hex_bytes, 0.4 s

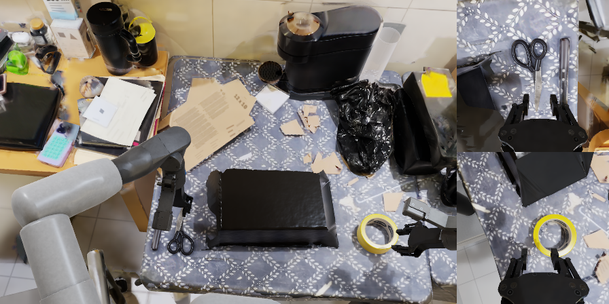R 466 1063 331, -45 86 22, 43 0 90, 39. L -121 1114 425, -3 98 -20, -98 1 19, 35. Camera 1200, 2 87 48, 100 -2 0

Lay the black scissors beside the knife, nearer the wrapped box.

80080080080080080071F84C8367257FE8018037FF
